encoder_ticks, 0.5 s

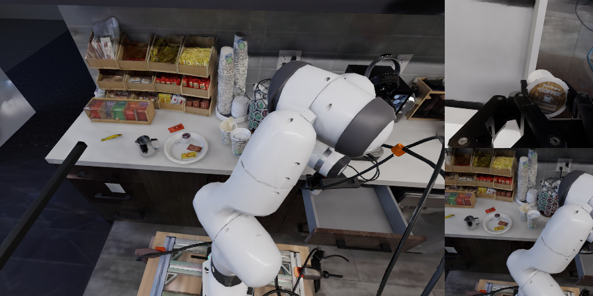R joints -48 22 3 -136 -4 160 -50, 361 -353 15, 0 -2 -100, -15 99 -2, 45. Camera -204 2 852, 67 8 -74, 12 -99 0
1503,2294,2086,498,1998,3864,1484,45

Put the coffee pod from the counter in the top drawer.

1458,2433,2086,658,2015,3832,1452,4
